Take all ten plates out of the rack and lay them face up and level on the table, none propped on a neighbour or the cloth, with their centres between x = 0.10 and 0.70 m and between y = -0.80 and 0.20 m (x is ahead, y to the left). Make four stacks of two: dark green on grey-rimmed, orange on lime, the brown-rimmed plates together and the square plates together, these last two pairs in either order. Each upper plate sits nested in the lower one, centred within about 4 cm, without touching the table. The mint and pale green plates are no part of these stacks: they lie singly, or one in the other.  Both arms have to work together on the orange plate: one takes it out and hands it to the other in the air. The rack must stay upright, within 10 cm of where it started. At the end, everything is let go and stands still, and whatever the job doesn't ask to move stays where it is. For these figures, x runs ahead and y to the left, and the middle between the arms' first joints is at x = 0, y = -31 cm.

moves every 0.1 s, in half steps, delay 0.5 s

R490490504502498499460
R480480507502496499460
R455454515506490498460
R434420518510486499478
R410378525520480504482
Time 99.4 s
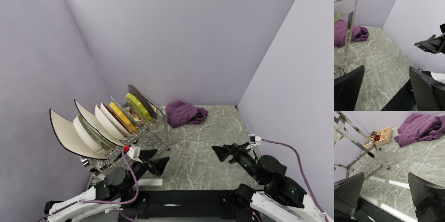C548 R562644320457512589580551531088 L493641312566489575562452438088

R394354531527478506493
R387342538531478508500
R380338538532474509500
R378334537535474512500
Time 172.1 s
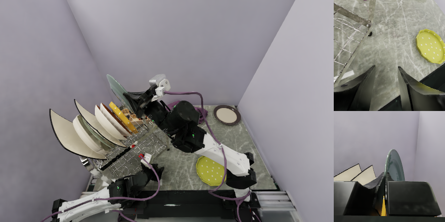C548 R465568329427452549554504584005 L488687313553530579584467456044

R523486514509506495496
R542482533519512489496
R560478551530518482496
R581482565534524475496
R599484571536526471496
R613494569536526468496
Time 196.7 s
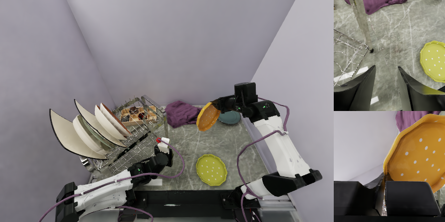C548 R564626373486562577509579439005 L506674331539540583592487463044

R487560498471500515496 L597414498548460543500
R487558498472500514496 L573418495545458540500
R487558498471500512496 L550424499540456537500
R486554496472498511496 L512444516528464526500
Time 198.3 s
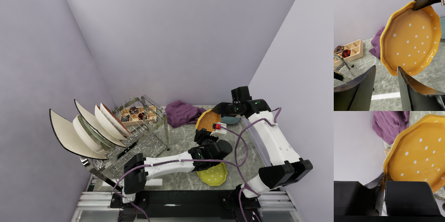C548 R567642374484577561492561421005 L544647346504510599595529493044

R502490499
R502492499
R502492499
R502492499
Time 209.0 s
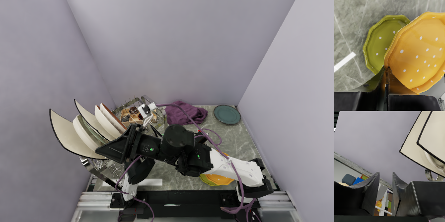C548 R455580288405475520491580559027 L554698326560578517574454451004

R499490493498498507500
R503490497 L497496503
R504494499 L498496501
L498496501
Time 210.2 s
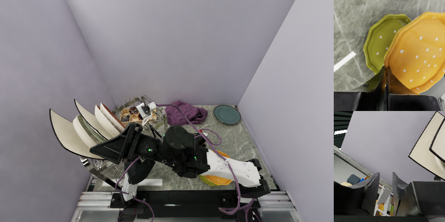C548 R454576287407468518484579559027 L553699325559579517574454451004

R506494500 L501494502
R506494500 L503494500
R506494500 L503496500
R506494500 L503496500
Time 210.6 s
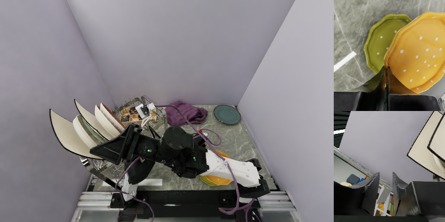C548 R453577287407469518485579559027 L553699325559579517575455451004

R506494500
R506494500
R506492500
R506492500
R503496500
R503496500
hold
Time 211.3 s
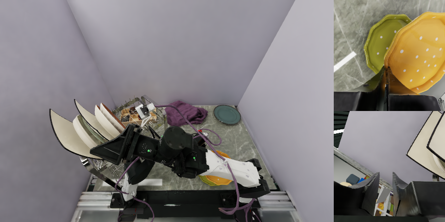C548 R453578287407469518485579559027 L553698325559579517575455451004

hold
hold
hold
hold
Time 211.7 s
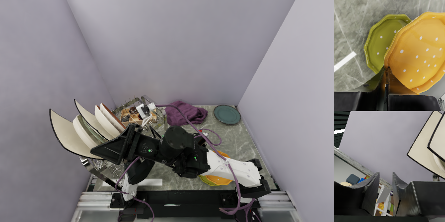C548 R454577286407469518485579559027 L553698326559579517575455451004

L497508505500498503496
L492520509499496508496
L485538513499494514496
L481556514497492521496
L481574514497492521496
L481590514494492521496
L484596512495492518496
L485594507495494515496
L487586506496494511496
L487584503495496510496
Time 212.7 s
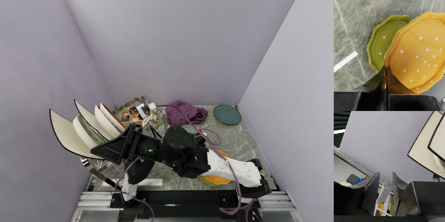C548 R454577286407469518485579559027 L552700327556581520577458452004

L482580500494496511496
L475578498492496515496
L468578496492496518496
L462580493491496521496
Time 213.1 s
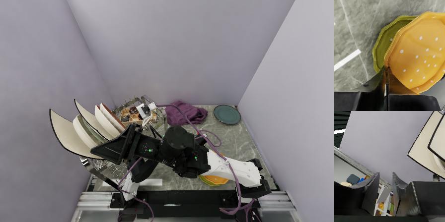C548 R454577286407469518485579559027 L552706328552583520580461453004

L459580493491496523514
L457580493491498523512
L459574493490498522511
L458574491490498522500
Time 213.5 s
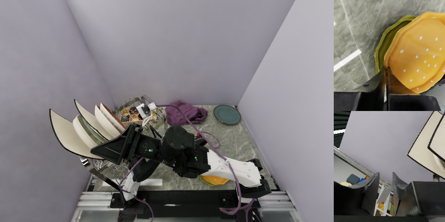C548 R454577286407469518485579559027 L551710328552583521580462454004

R498500507503502500527 L451564492490498525500
R498502513506504500527 L447554493488498526500
R499502517507504499519 L445530498488496523500
R498504523510506499500 L445504500490498522500
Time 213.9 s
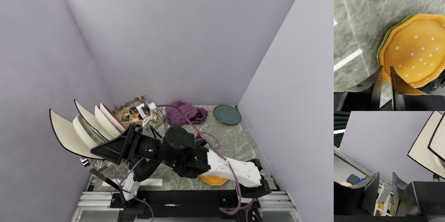C548 R454577286407469518485579559027 L551711328551583521580462454016

R498508534513510497500 L448474501492498518500
R497510545517514496500 L452448502495500512500
R498514552522516494500 L437428494498502507512
R496514554522518494500 L417422487500502506512
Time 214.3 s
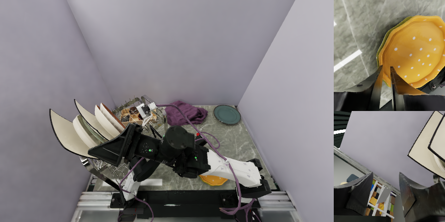C548 R454576286407468518485579560054 L550711329551584521581462454016

R495516555523518493500 L384424474502502506508
R493518553523518493500 L358434465505504506500
R491522563526520490500 L342462452505504506500
R491524569529522491500 L343478451508504506500
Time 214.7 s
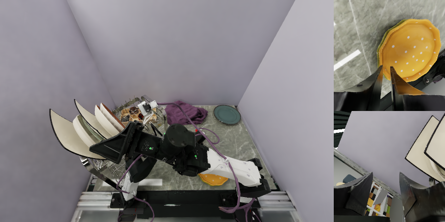C548 R455576291408468521488576564054 L549697331555581523579459455019

R489526573529522491500 L352486443514500504500
R486528573531524489500 L360486436520498504500
R483534563526520488500 L363480431525494502500
R478538554524518487500 L364476435531488499500
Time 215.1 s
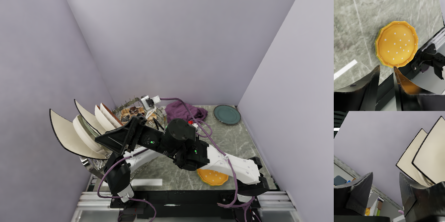C548 R456576297409466525494569572054 L535672328565569531573453450028

R474542549519514489500 L362486442529482496500
R471544549518514487500 L362498448526476496500
R468548552515514487500 L368508446512478505500
R465554554515514484500 L375510445501480513500
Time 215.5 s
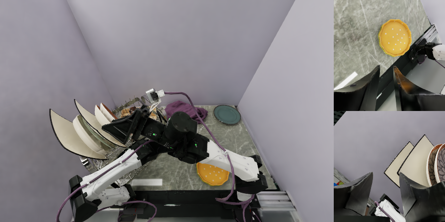C548 R458575307412464530503560580054 L515655318575552541566451442028

R464556553514514485500 L384518440488484526500
R467552553515514487500 L381512431484488530500
R466552561519516486500 L377512429486486533500
R463558570522520486500 L379518431486484536500
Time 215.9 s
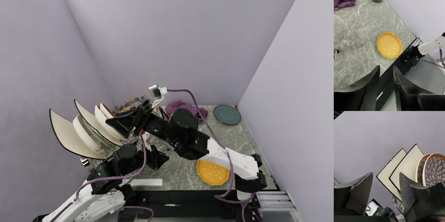C548 R459575311413462532508552585054 L492637305580521556558452435028

R453572570521520484500 L392496459500470537500
R447578564521518484500 L407468485512456538500
R447576546514514485500 L425436518522440534500
R449574536508510488500 L440416547523430533500
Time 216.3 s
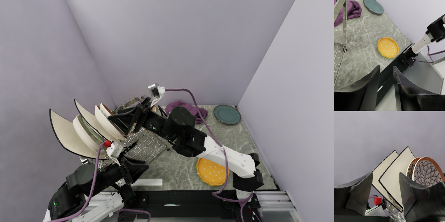C548 R458576316414462535514546587054 L473626291579514560558452434028

R457564527504506489500 L454406572519422528500
R464556526502506490500 L456396586517418525500
R469552525501504489500 L456384586519414518500
R470552523499504490500 L455370582523412512500
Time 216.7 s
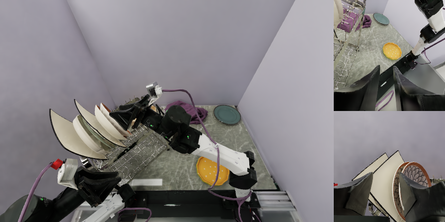C548 R455580323416460537522537590054 L453611279566500575569461439028

R470554526498504489500 L463372567526412509500
R469554525498504489500 L468374557527412506500
R470552521498504489500 L480386541529416506500
R479540516499502490500 L485394532532420504500
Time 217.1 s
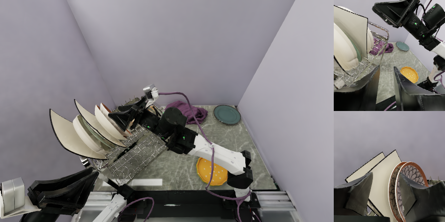C548 R454582324416459537523535591054 L444590280533482593589472463028

R492518509 L491408523532424504500
R504498505 L495412515535428501500
R507492499 L497420508538434498500
R505492496 L494428500540436497500
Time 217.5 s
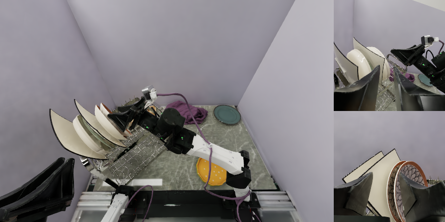C548 R451586325416462538525535590054 L439567276489456589597475500028

R505492493 L488440505537444494500
R505492496 L475450511535450491500
R505490496 L457468527522462486500
R506490498 L441484538513472481500
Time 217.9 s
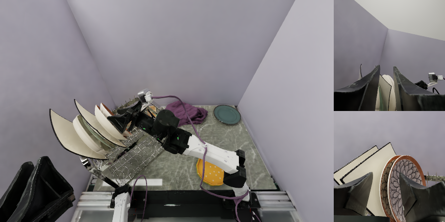C548 R450590327415464539527534590054 L443551267458433561591474533028

R507488496 L427498550502484477500
R506486498 L416508562492490475500
R506488498 L410516570486494472500
R506486498 L406520574482496470500
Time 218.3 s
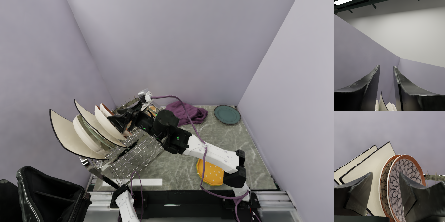C548 R449590327415465539527534590054 L452540257452417528582470549028

R506488498 L405522577481496472500
R506488498 L404524578479494470500
R504492499 L410522576479496473500
R504492499 L428516563483496478500
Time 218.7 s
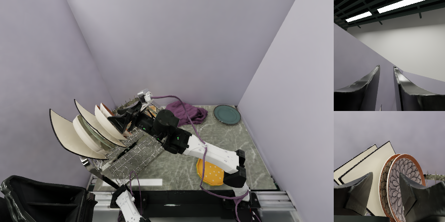C548 R449590327415465539527534590054 L455537254453413517580467550028

R504492499 L449510547487498485500
R504492499 L473508526492498491500
R503494497 L497502503
R503494497 L515498487
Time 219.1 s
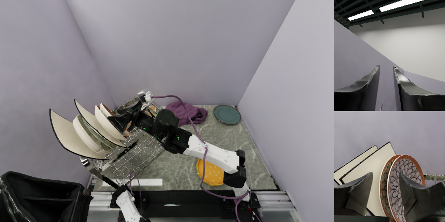C548 R450590327415465539527534590054 L450538257449416519578464551028

R503496497 L521494482505500506500
R503496500 L521492482505500506500
R503496500 L521492482505502506500
R503496500 L520494483505502506500
